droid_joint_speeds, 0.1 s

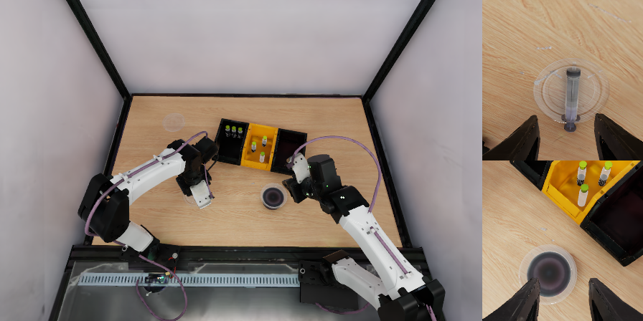R joints 29 59 49 -39 -9 -9, 246 -141 193, 50 45 -74, 65 -76 -1, 37. L joints -30 88 63 -66 0 110, 218 171 103, -1 1 -100, -63 78 1, 39. Camera -133 -22 968, 49 5 -87, 11 -99 0

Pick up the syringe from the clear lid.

[0.00, 0.00, 0.00, 0.00, 0.00, 0.00, 0.62, 0.11, 0.02, -0.20, 0.22, 0.00, 0.10, 0.59]
